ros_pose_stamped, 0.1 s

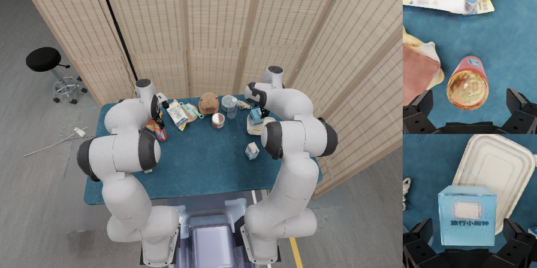R 631 -321 165, -1 0 -100, -97 -26 1, 85. L 560 283 170, 0 0 -100, -79 -62 0, 85. Camera -99 38 1171, 50 -1 -87, -2 -100 0
right_pose: {position: {x: 0.6308, y: -0.3211, z: 0.1650}, orientation: {x: 0.792, y: -0.610, z: -0.004, w: 0.002}}
right_gripper: {position: 0.0849}
left_pose: {position: {x: 0.5600, y: 0.2829, z: 0.1702}, orientation: {x: 0.900, y: -0.437, z: 0.000, w: 0.001}}
left_gripper: {position: 0.0850}

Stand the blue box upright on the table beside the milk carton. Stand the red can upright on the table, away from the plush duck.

right_pose: {position: {x: 0.6310, y: -0.3212, z: 0.1501}, orientation: {x: 0.792, y: -0.610, z: -0.002, w: 0.001}}
left_pose: {position: {x: 0.5619, y: 0.2831, z: 0.1555}, orientation: {x: 0.899, y: -0.438, z: 0.003, w: 0.001}}
